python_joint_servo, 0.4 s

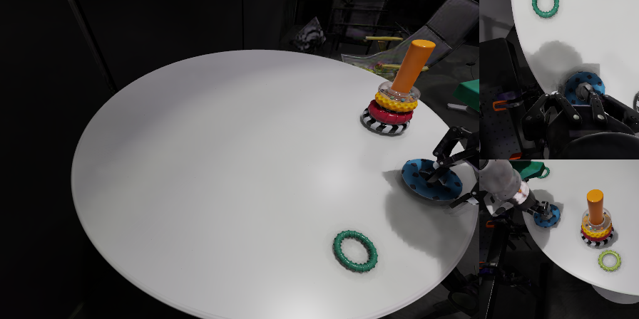R joints 27 3 -12 -161 61 164 62, 354 80 19, 7 24 -97, 97 -24 0, 55. Camera 282 515 359, 63 -28 -72, -42 -91 -1
arm.servo_j([0.480, 0.057, -0.213, -2.813, 1.063, 2.868, 1.074])
arm.gripper.move(0.055)

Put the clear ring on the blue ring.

arm.servo_j([0.479, 0.048, -0.215, -2.818, 1.053, 2.861, 1.082])
arm.gripper.move(0.054)
